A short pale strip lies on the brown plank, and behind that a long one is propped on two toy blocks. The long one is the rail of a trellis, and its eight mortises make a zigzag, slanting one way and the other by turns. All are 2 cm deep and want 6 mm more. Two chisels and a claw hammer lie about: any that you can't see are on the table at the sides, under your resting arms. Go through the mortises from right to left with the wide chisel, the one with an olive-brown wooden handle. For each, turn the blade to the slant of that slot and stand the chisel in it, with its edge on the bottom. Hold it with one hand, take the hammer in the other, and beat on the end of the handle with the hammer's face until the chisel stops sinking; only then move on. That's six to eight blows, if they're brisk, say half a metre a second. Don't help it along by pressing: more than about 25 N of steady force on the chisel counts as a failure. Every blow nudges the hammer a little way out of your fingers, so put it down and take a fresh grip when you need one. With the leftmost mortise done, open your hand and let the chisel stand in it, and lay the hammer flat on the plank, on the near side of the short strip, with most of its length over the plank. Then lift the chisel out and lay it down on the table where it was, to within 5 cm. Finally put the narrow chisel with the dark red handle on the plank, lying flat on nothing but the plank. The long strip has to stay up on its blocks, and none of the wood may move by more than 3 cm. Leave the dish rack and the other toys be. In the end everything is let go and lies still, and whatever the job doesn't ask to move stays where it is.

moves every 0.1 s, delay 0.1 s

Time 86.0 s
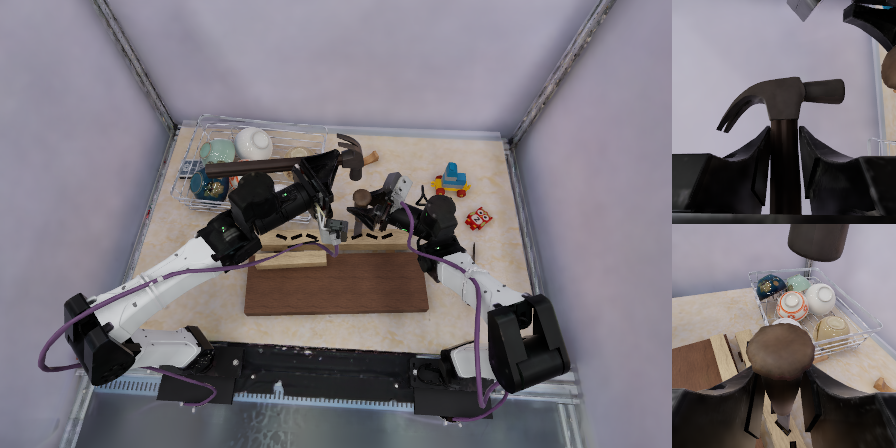C563 R504681360409496542542492590030 L497643362584504555498600496027

R498501505 L507482499
R499500504500500500490 L506486500
R499500504500500500490 L505494502
R498501505499500500490 L504500503
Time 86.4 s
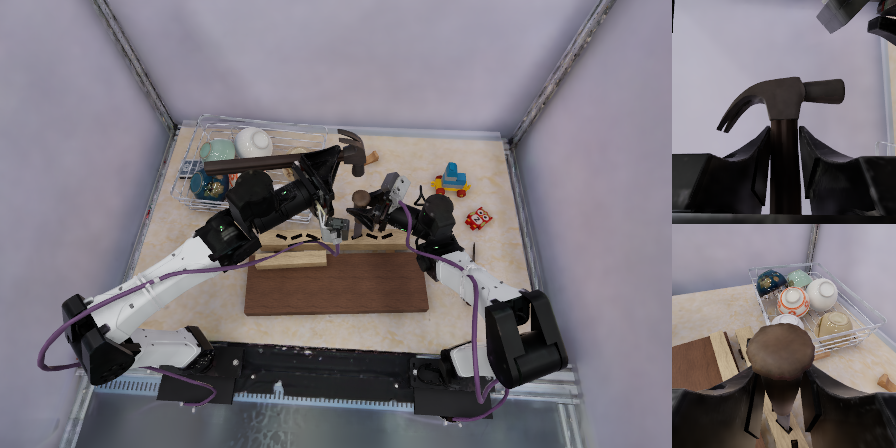C563 R504683361409498542542494591030 L498638360584501554500600499027

R498503505 L505501503
R498504506499500499490 L504500503
R498504506498500499490 L505500503
R498504506 L504501503
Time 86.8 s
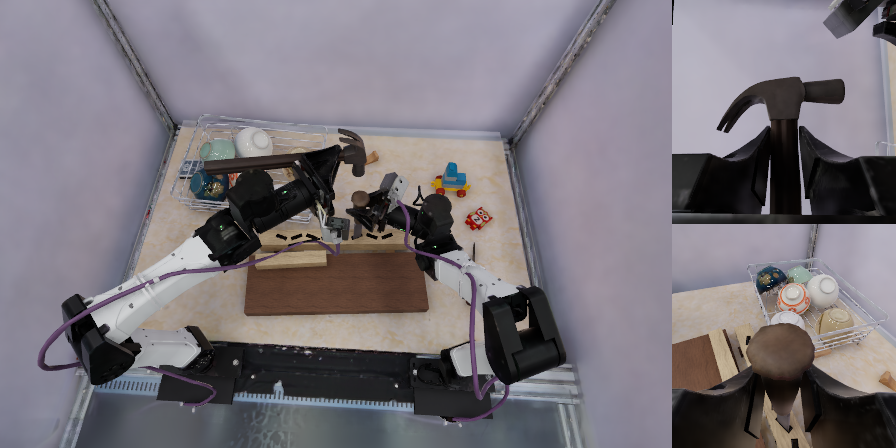C563 R503685361409499542542494591030 L498638360584501554500600498027

R498502505 L503503503
R498499504 L501505502
R499496503 L500503501
R499494503
